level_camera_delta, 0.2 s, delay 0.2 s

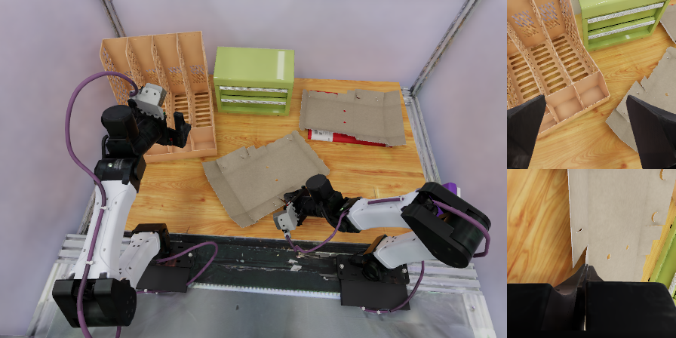R 106 862 391, -71 62 33, -36 -72 59, 2. L -216 623 512, 34 26 90, 93 0 -36, 90. Camera 895, 0 87 50, 100 0 0

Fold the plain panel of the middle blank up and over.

R492490483499506499498 L500500500
